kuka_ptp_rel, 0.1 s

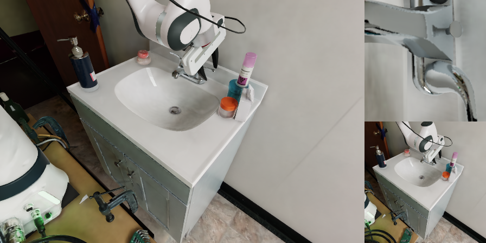R joints -6 19 -4 -129 -2 177 -47, 641 -116 73, 44 -10 -89, 89 -8 45, 62. Camera 35 -402 453, 58 38 -72, 60 -80 5

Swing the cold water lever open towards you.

GRIP(62.3)
